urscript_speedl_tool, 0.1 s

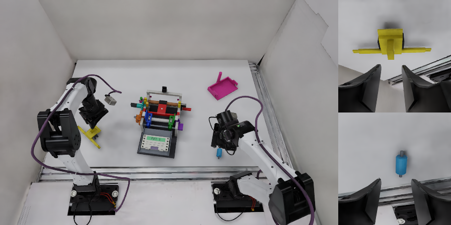R 231 862 356, 4 94 34, 98 3 -20, 47. L -372 852 465, -4 100 -5, 74 -1 -68, 35. Camera 946, 0 85 53, 100 0 0

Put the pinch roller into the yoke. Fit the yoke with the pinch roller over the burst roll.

speedl(in_tool([-0.010, -0.001, 0.026, 0.04, 0.00, 0.00]), a=5) # right
rq_move(124) # right
speedl(in_tool([0.000, 0.000, 0.000, 0.00, 0.00, 0.00]), a=5) # left
rq_move(157) # left
